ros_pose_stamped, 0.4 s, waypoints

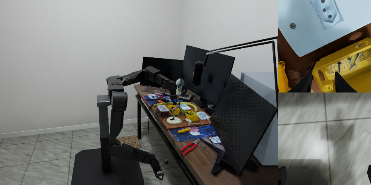R 421 -299 -398, 38 1 -92, 0 -100 -1, 99. L 627 0 92, 16 -8 -98, -38 -93 1, 29. Base. Camera 0 -1617 815, 17 92 -34, 98 -18 0
right_pose: {position: {x: 0.4206, y: -0.2989, z: -0.3982}, orientation: {x: -0.981, y: -0.001, z: -0.194, w: 0.004}}
right_gripper: {position: 0.0989}
left_pose: {position: {x: 0.6274, y: 0.0003, z: 0.0921}, orientation: {x: 0.977, y: -0.192, z: 0.087, w: 0.024}}
left_gripper: {position: 0.0286}
base: {forward: 0.0000, left: 0.0000, turn_left: 0.000}

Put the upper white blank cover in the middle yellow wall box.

right_pose: {position: {x: 0.4206, y: -0.2988, z: -0.3982}, orientation: {x: -0.981, y: -0.001, z: -0.194, w: 0.004}}
left_pose: {position: {x: 0.6574, y: 0.0531, z: 0.0845}, orientation: {x: 0.957, y: -0.268, z: 0.106, w: 0.026}}
left_gripper: {position: 0.0291}
base: {forward: 0.0000, left: 0.0002, turn_left: 0.000}
